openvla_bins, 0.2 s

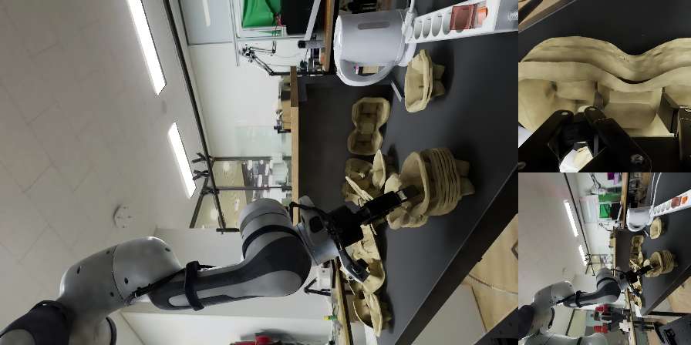R 288 43 582, 89 -45 -8, 23 28 93, 56. Camera 298, -99 1 11

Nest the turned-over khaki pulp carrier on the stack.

128 128 128 128 128 128 68
